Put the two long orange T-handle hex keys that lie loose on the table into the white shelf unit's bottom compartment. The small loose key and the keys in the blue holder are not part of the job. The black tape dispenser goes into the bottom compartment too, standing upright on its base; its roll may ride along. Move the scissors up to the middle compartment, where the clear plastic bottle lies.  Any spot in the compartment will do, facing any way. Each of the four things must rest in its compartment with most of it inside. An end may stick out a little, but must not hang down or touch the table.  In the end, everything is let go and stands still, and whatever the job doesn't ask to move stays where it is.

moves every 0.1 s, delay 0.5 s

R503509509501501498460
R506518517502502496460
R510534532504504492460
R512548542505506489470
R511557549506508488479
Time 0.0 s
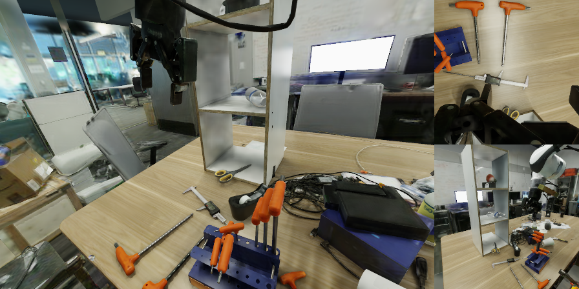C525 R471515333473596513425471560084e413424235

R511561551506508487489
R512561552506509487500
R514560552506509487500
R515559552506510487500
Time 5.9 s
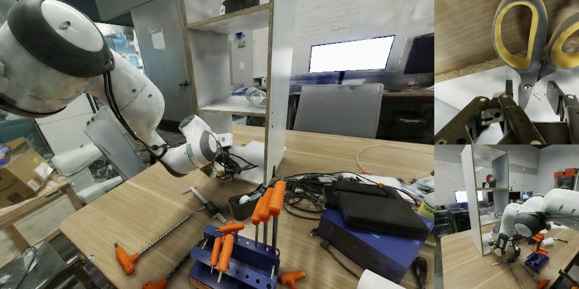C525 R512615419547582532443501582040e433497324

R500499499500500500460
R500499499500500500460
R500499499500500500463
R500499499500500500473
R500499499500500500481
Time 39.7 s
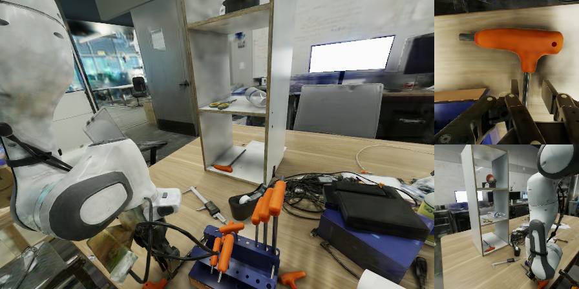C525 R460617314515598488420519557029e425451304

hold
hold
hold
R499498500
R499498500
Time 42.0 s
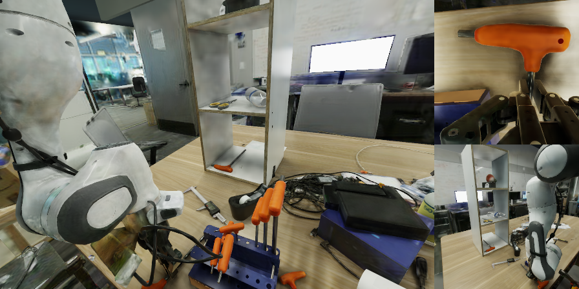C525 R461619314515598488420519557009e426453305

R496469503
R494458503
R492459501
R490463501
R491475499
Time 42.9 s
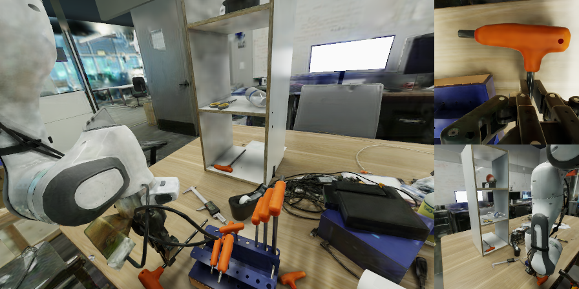C525 R460608317516598490420519557009e421444297

R503499499
R503499501
R502499503
R502499503
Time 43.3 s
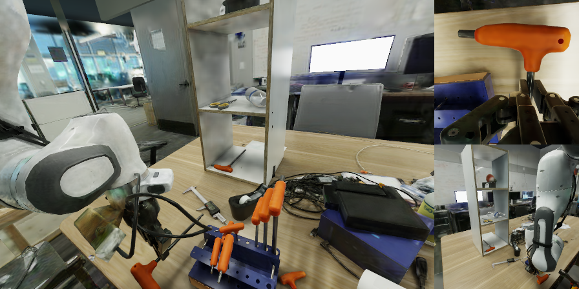C525 R458605316515598490420518557009e418440292

R502499503
hold
hold
hold
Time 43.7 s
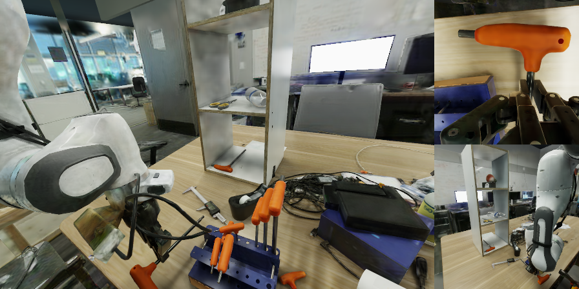C525 R458605315515598488421519558009e418439292

hold
hold
R502493508500499500491
R505485517500498500491
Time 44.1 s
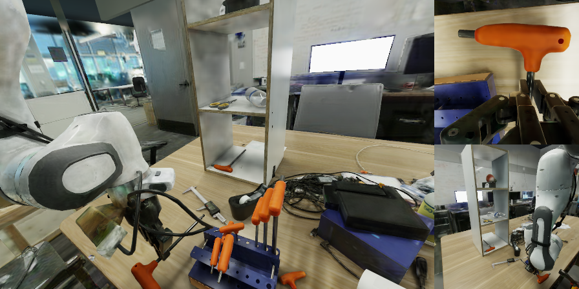C525 R459604316515598488420519558009e417439292

R510475536501497500491
R513467551502496500491
R518468563503495499491
R522472568504495497491
R526483570505496495491
R529493571505497494491
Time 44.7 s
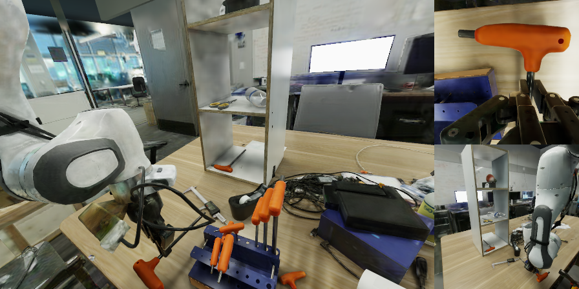C525 R460602320516598488420520557009e417438290

R532504571505497493491
R534513572505498493491
R535519573505498492491
R535521574506498492491
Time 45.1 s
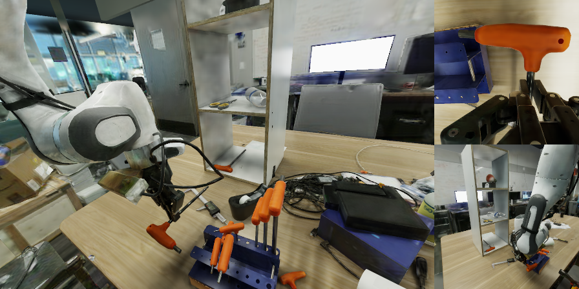C525 R464592340516599494418516555009e416437288

R536523575507498492491
R537525575508498492491
R537526567509497492491
R536527559509497492491
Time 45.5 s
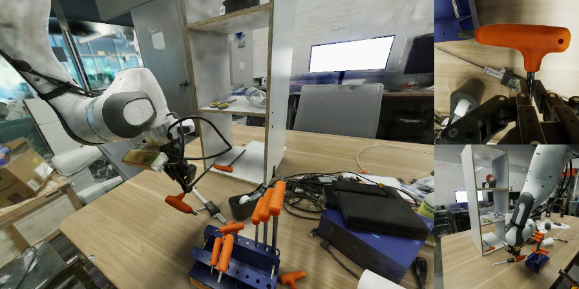C525 R473588363522598503418517555009e416442295

R530527546508497493491
R525526537507497494491
R521525531506496495491
R520524529506496495491
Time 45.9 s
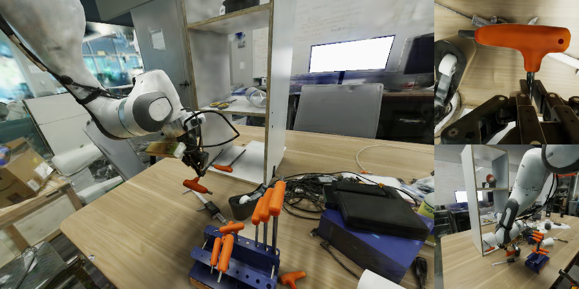C525 R481589381527596510418518555009e417449303

R520524527506496495491
R520524526507497495491
R521525525507496495491
R521526524507496495491
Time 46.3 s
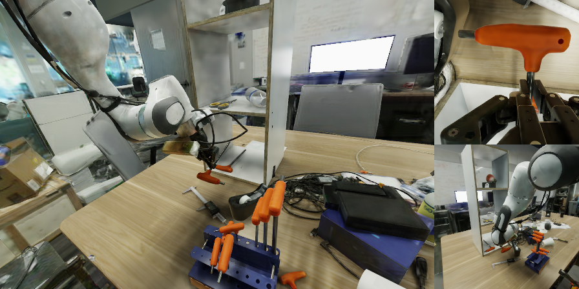C525 R489591393532593516418519555009e420457310

R521526523507496495491
R521527522507496495491
R520527522508496495491
R520528521508495496491
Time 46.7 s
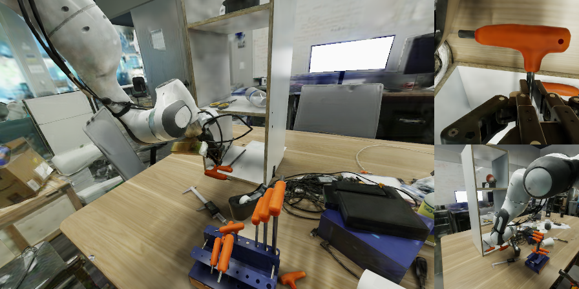C525 R495592400536591522418519554009e423463313

R520528521508495496491
R520528520508495496491
R520527521508496496491
R519528521508495496491
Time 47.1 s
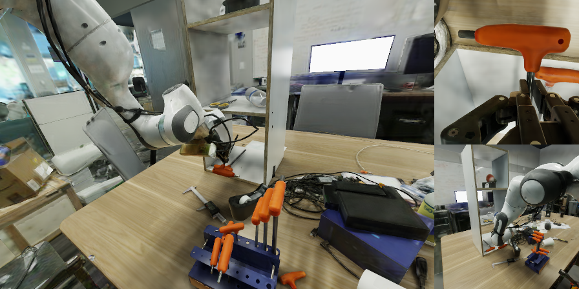C525 R502593406540587528418520553009e426468316

R518529521508495496491
R518529520508495496491
R517531518507495496491
R515533516506496497491
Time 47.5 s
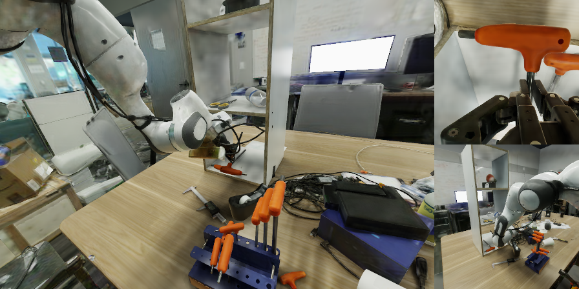C525 R509595411542584535417520553009e431474318

R513535512504496498491
R511536510503496499491
R509537509503496499491
R508538508502497500491
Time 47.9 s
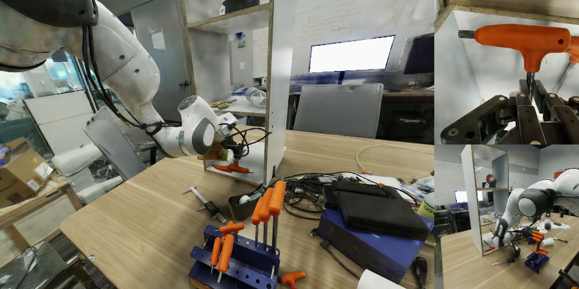C525 R516596416545579541417520552009e435481319

R506539508502497500491
R505540509
R504540507
R504541505
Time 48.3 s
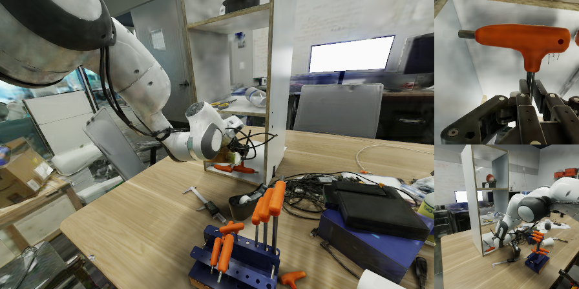C525 R522600419546578543417520552009e439487320

R503539502
R501537500499498502491
R498533498499498502491
R495530497499498502491
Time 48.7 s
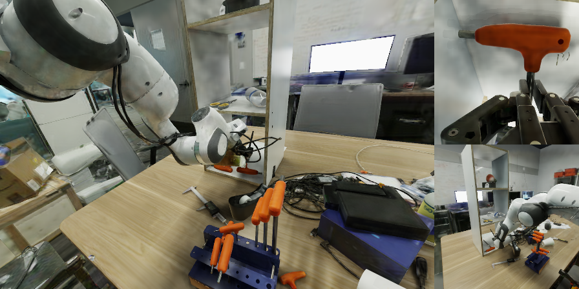C525 R525603422546576545417520552009e442494320

R493529496498498502491
R492529495498498502491
R491529494498498502491
R492528493
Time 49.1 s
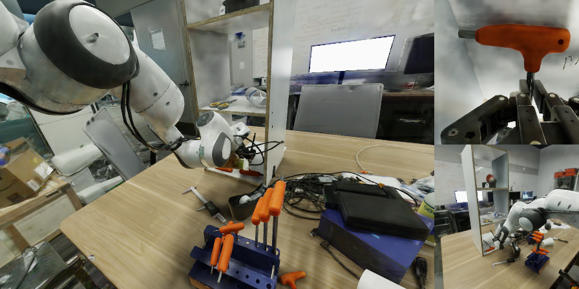C525 R528606424547576545417520552009e445499320

R493525493
R495518494
R496511496
R497506497
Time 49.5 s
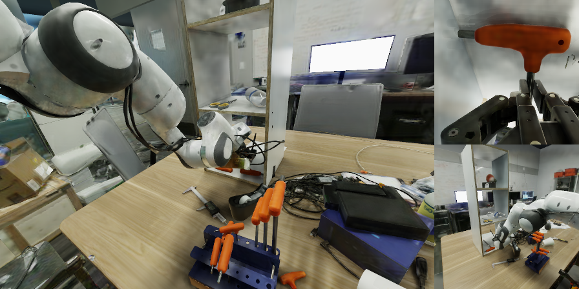C525 R528607424546576545416521550009e445500320

R498502499
hold
R500497500
R500497501
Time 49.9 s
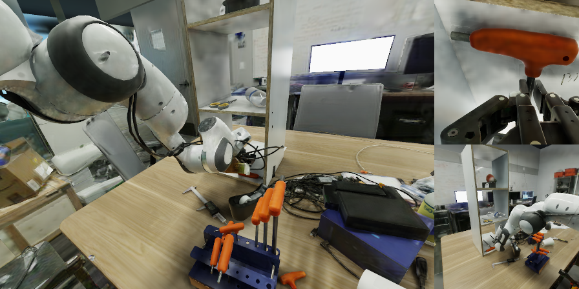C525 R527613423545578545415520549009e446503320

R500497501
R500497501
R500497500
R500497500
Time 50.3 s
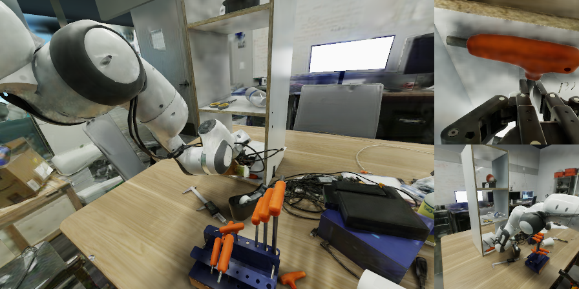C525 R526615422544578544415520549009e446503320

R500497500
R500497500
R500497500
R501497500
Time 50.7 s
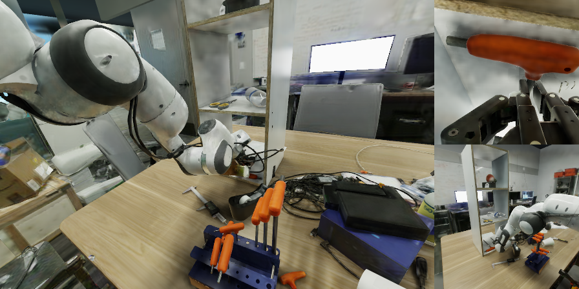C525 R526614422544578544416519550009e446503320

R501497500500500500518
R501497500500500500518
R501498500500500500517
R500499499500500500508
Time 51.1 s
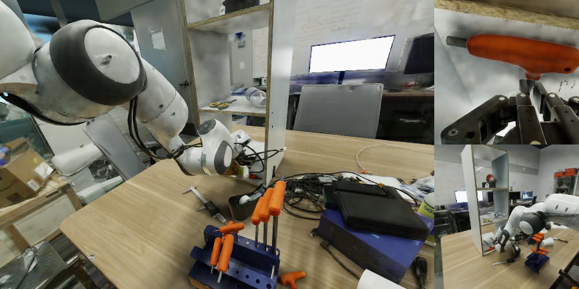C525 R526614422544578545416519550009e446503320

hold
hold
hold
hold
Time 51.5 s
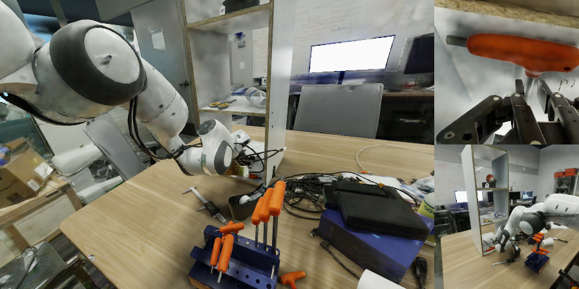C525 R526614423545577545416519550027e446503320

hold
hold
hold
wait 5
R496490497
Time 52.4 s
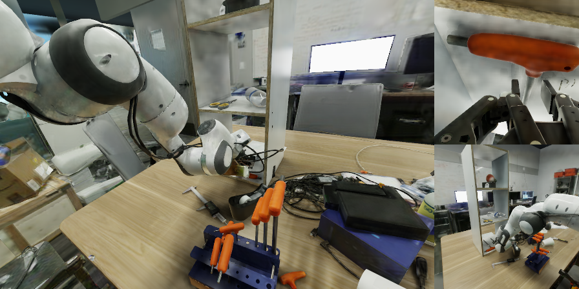C525 R526614422545577545416519550027e446503320

R493480493
R484471482500500502500
R474465472499500504500
R463466458499500507500
R456468446499499510500
R453471437499500512500
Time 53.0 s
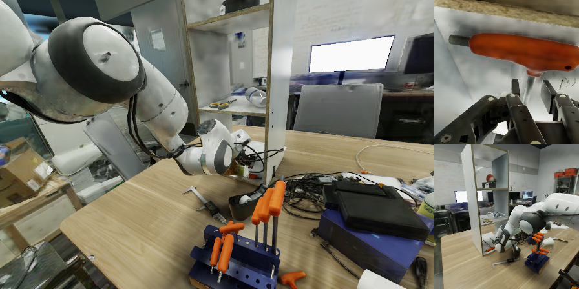C525 R526612422545577546416519550027e446500319

R455472431499501513500
R463474428499507512540
R469477428498512511540
R481485438497518509540
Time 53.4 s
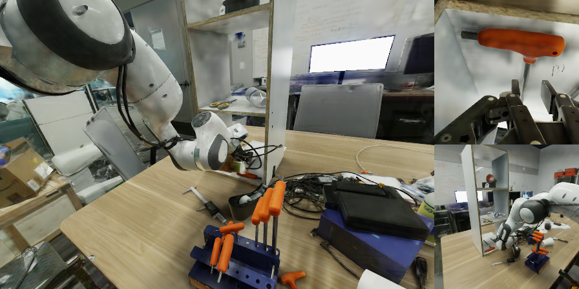C525 R519604415541578547415514551027e446486317

R492492449497523508540
R501497457496526507536
R507500461495527507527
R509495454493524508518
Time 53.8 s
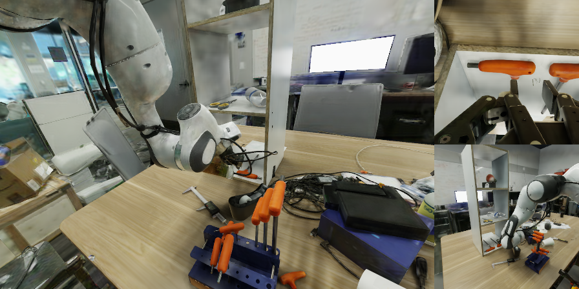C525 R507597397533583545416504554039e446468310

R510489446492521510509
R512491443492515511500
R515494443493511512500
R516502463496508509500
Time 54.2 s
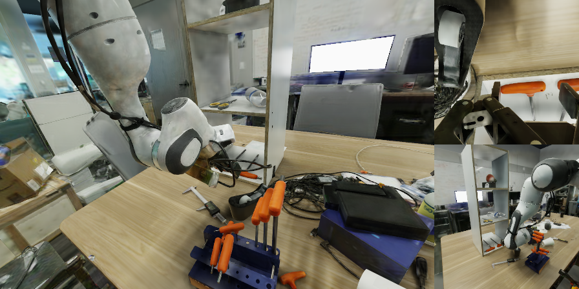C525 R504596382535587535429501571075e440459306

R518510483498505506500
R514509498499502504500
R511507506
R511505508
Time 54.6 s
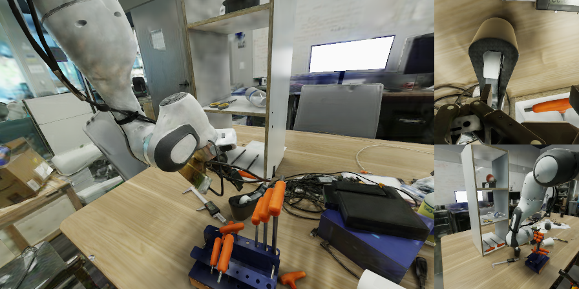C525 R505597365532592522441502581084e437454304

R512504509
R513503508
R514503507
R514503507
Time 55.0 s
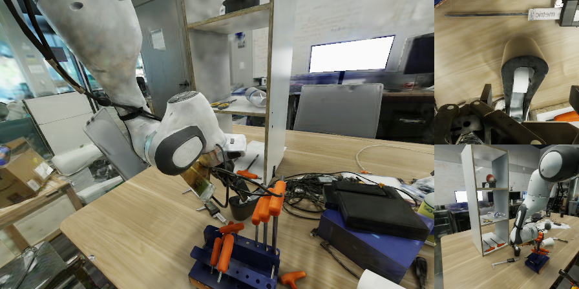C525 R507598359528594519443500582084e441452300

R512502507
R507502506
R503502504
R499501502
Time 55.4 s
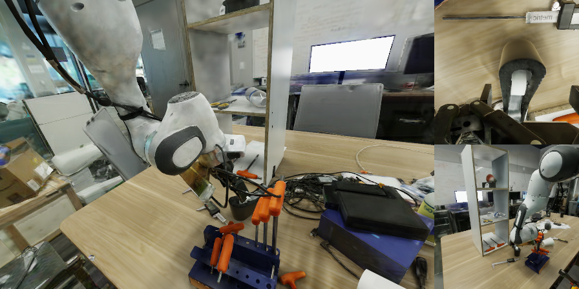C525 R507598359527594519444500583084e442452300

hold
R498499499
R499498499
R499498499
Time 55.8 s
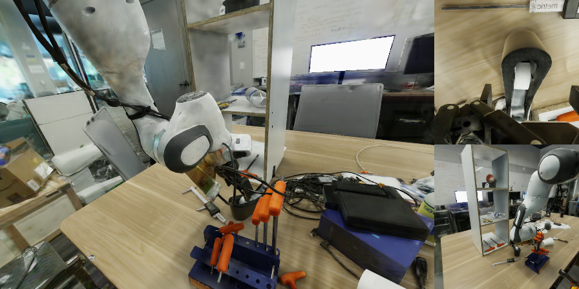C525 R510599361527594518444500583084e443453301

R499498499
R499498499
R499498499
R499498499
R499498499
R505506501502502497500
R511513503503504494500
R514520505504504494500
R515526505503504494500
R514530507503504495500
R514530508503503496500
R513528509503503497500
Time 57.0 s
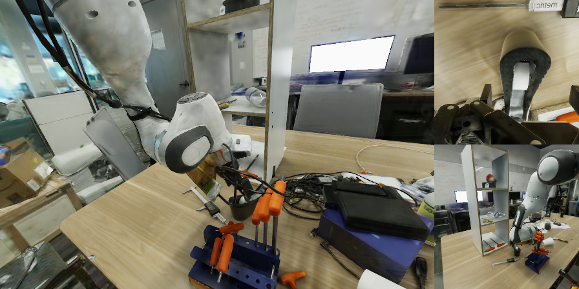C525 R510600362528594519444500583084e443455302

R511526509503503498500
R511521508503503498500
R510517507503503498500
R508512506503502498500
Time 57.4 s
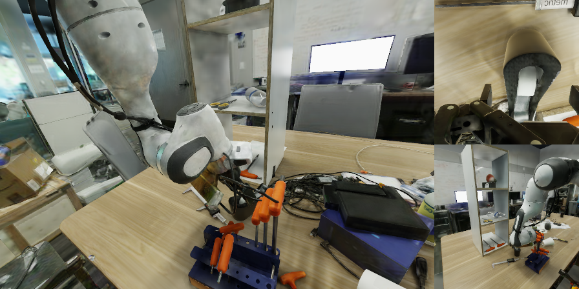C525 R513606362532593519445501584084e445460305

R506509506502502498500
R505506505502502499500
R505505504502502499500
R505505503502502499500
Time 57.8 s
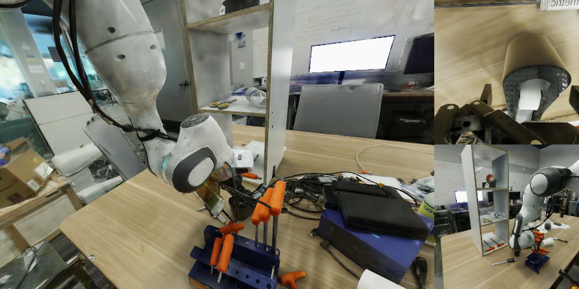C525 R514612362532593519446502584084e447465308

R504505503502502499500
R504505502502502499500
R503504502
R502503501
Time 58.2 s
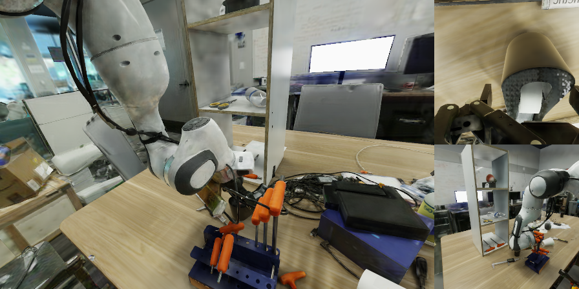C525 R515612363533592520446501584084e447467308

hold
hold
hold
R499498500
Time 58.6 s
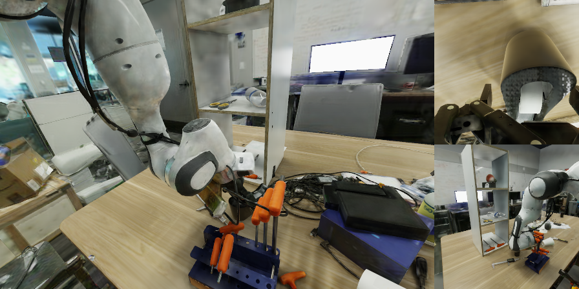C525 R515613364534592520447501585084e448467309

hold
hold
hold
hold
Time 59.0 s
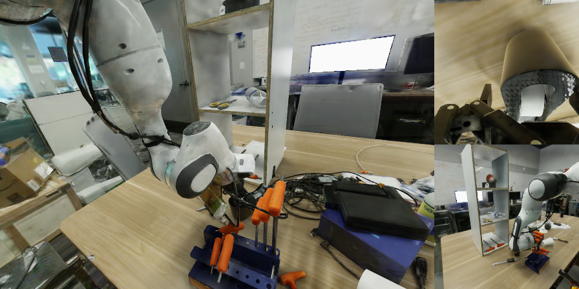C525 R516614364534592521447500585084e448469309

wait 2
R499499499500500500460
R499499499500500500460
R499499499500500500460
R499499499500500500460
R499499499500500500460
R499498499500500500460
R499498499500500500460
R499498499
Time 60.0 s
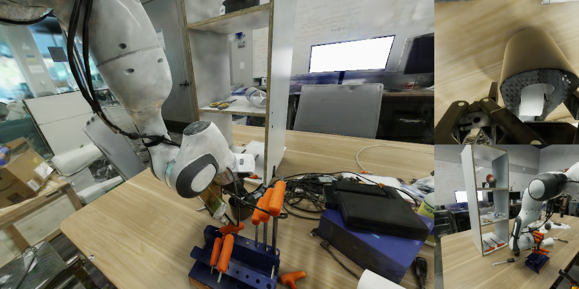C525 R516614364534592521447500585062e448468309

R499498499
R499498499
R499498499
R499489499
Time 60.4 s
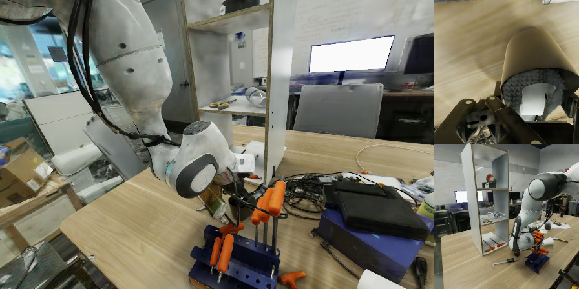C525 R516614364534592521447500585061e448468309

R499480499
R499466500
R501454501
R501453501
R500457500
R499470499
R499481498
R500489498
R501493499
